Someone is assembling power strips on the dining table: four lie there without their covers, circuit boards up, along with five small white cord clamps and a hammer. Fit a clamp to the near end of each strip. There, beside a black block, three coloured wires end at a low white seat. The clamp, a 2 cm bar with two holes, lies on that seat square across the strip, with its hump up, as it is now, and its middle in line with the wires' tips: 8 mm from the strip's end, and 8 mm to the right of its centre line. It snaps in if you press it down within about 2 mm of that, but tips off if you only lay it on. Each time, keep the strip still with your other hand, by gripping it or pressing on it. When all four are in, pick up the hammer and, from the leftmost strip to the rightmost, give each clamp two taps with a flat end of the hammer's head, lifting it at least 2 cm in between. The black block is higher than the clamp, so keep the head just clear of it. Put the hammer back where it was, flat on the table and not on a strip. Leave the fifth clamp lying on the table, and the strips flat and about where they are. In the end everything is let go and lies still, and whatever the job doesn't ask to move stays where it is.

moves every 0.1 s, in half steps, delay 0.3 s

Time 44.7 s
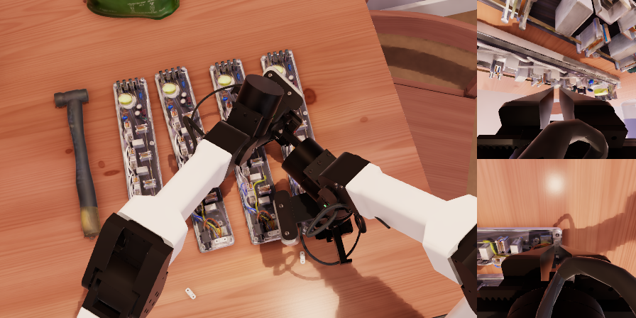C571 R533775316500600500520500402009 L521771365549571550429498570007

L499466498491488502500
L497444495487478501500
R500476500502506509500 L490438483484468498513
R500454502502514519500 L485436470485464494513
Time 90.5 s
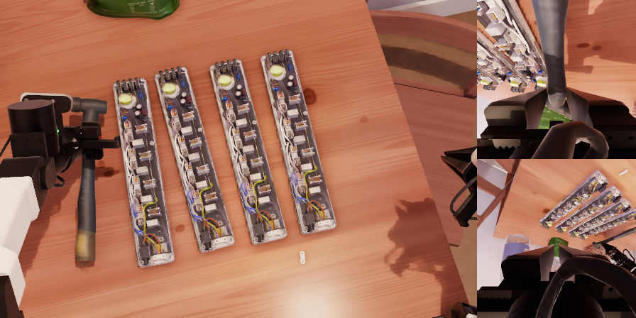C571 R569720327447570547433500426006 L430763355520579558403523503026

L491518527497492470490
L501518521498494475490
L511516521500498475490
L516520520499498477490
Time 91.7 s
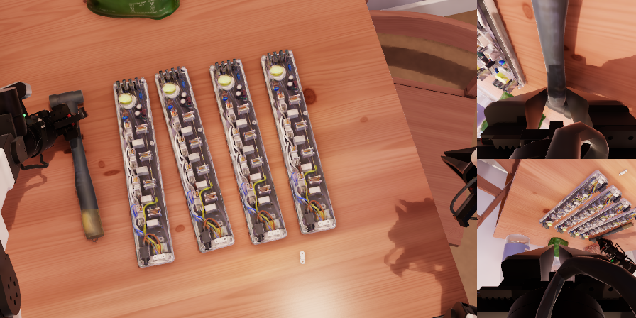C571 R569720327447570547433500426006 L423777362529578556412544484026

L511500505503506495490
L510500500501504494490
L511500498501504494490
L511502498501504494490
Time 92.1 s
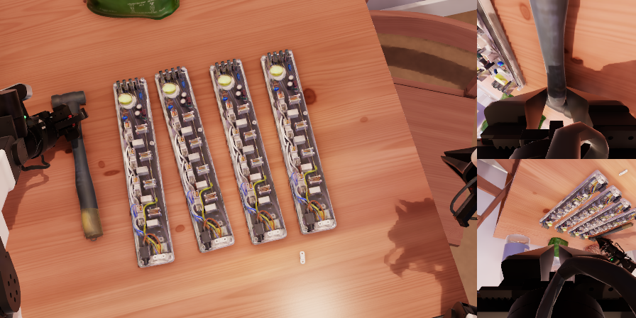C571 R569720327447570547433500426006 L423777363530576557412546485026

L511500498501504494490
L511500498501504496490
L509500498
L506500499
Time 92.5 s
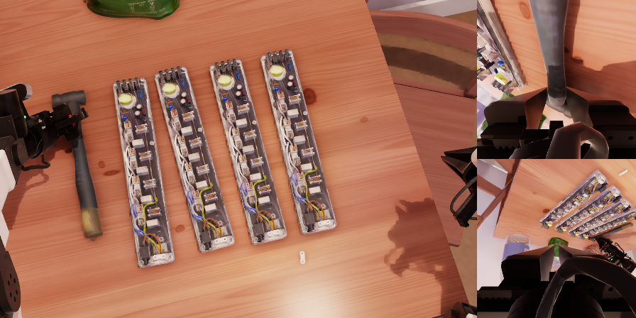C571 R569720327447570547433500426006 L423777363531576557413547486026

L504500499
hold
hold
hold
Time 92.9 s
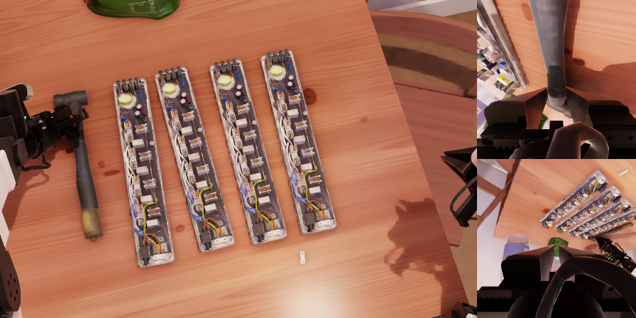C571 R569720327447570547433500426006 L424777363533575557413548487026

L500500500500500500514
L500498500500500500508
L500496500500500500512
L497496497498500501505
L488478483
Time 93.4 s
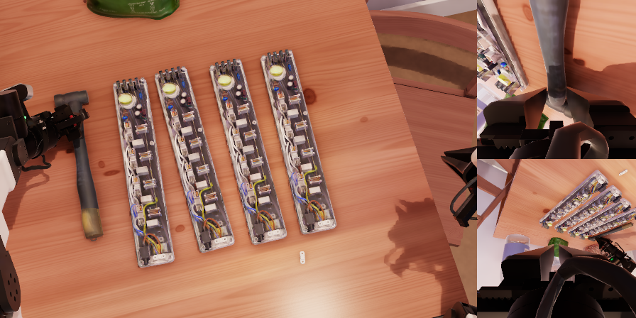C571 R569720327447570547433500426006 L425777363534575557414549488035

L479462466
L477432459
L483414459
L493402461
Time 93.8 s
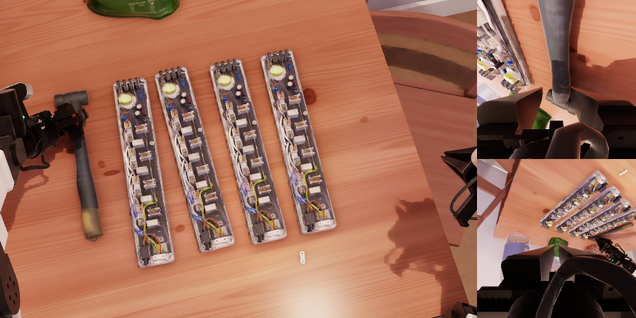C571 R569720327447570547433500426006 L423771360534575557413548488039

L497404462
L496444474
L496486485
L494512490494496501500
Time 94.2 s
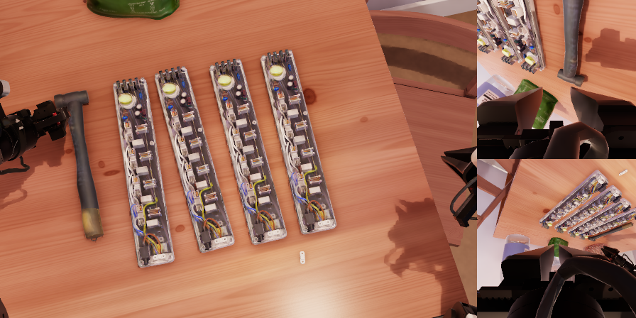C571 R569720327447570547433500426006 L422753355534574558413548489039

L494510492
L493506496
L492504498
L494504499
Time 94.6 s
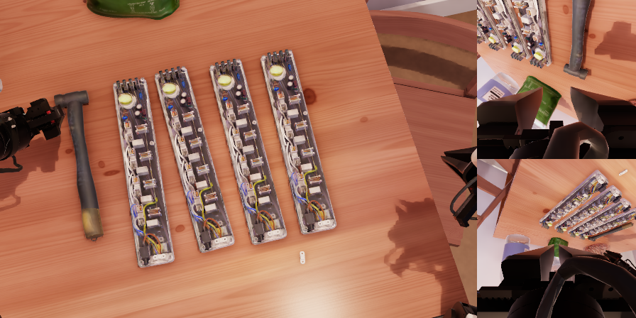C571 R569720327447570547433500426006 L422751354534574557413549489039

L497502497
hold
hold
hold
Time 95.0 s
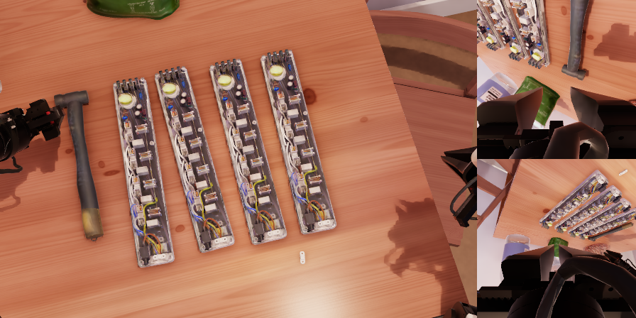C571 R569720327447570547433500426006 L421751353533575557413548487039

hold
hold
hold
hold
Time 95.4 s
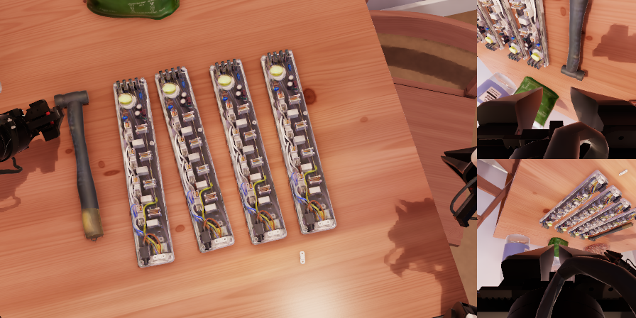C571 R569720327447570547433500426006 L421751353533575557413548487039

hold
hold
hold
hold
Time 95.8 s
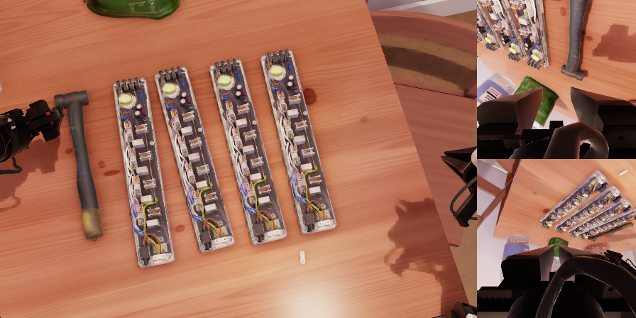C571 R569720327447570547433500426006 L421751353533575557413548487039

hold
hold
hold
hold
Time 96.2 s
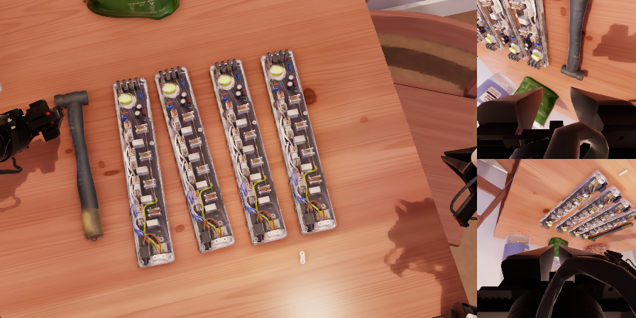C571 R569720327447570547433500426006 L421751353533575557413548487039

done
